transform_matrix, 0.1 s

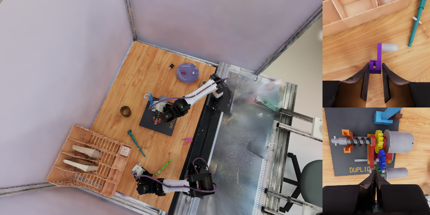R 293 -40 153, 54 -14 -83, 8 -97 21, 0. L 328 374 57, 74 -28 -61, -34 -94 1, 22. Camera 214 303 1349, 10 -28 -95, -94 -34 0
right matrix: 0.840 0.077 0.536 0.293 0.176 -0.975 -0.136 -0.040 0.513 0.209 -0.833 0.153; gripper: 0.000
left matrix: 0.582 -0.340 0.739 0.328 -0.198 -0.940 -0.277 0.374 0.789 0.015 -0.615 0.057; gripper: 0.022

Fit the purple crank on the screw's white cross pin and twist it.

right matrix: 0.841 0.078 0.535 0.292 0.176 -0.975 -0.135 -0.040 0.511 0.207 -0.834 0.153
left matrix: 0.575 -0.339 0.744 0.330 -0.196 -0.941 -0.277 0.374 0.794 0.013 -0.608 0.058; gripper: 0.000
